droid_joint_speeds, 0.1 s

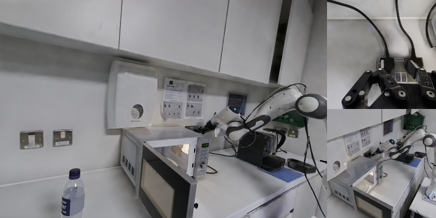R joints -13 16 17 -111 -46 175 43, 762 92 208, 76 2 -65, -3 100 0, 53. Camera -119 960 484, 86 -51 -10, -50 -86 10

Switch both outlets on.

[-0.03, 0.24, 0.24, 0.43, 0.35, -0.45, -0.35, 0.86]
